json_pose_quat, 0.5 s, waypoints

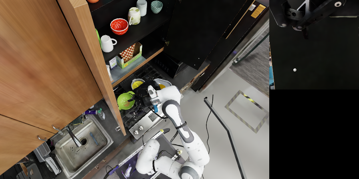R 314 -70 858, 41 83 -38, 87 -48 -10, 89. Camera 30 103 1817, 34 -27 -90, -62 -79 0
{"arm": {"position": [0.314, -0.070, 0.858], "rotation": [0.317, -0.728, -0.401, -0.456], "gripper": 0.089}}

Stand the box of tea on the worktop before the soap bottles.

{"arm": {"position": [0.543, -0.176, 0.867], "rotation": [0.169, -0.864, -0.157, -0.447]}}
